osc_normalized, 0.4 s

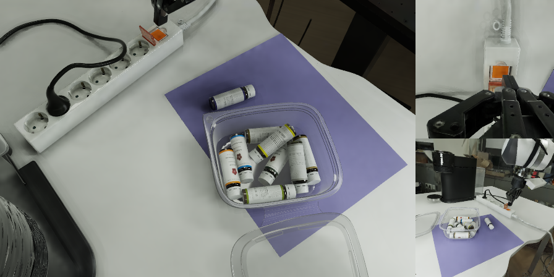R 503 -242 82, 18 -3 -98, -6 100 -5, 1. Camera 756 163 555, -30 -34 -89, -75 66 0

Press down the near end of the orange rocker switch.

[0.000, 0.000, -0.058, 0.000, 0.000, 0.000, 0.99]
